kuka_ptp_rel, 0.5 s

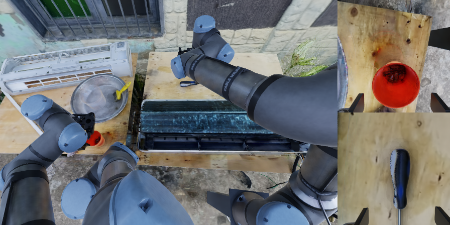R joints -56 -120 -91 -59 90 -70, 614 -52 71, 0 0 -100, 97 24 0, 87. L joints -32 -59 -151 -58 91 -226, 231 429 76, 0 3 -100, -97 -23 0, 87. Camera 77 3 761, 41 9 -91, 11 -99 -5

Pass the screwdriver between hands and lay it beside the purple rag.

R: PTP_REL {A1 -0.06, A2 -4.10, A3 -2.40, A4 6.49, A5 0.01, A6 -0.06}
R: GRIP(87.6)
L: GRIP(87.4)
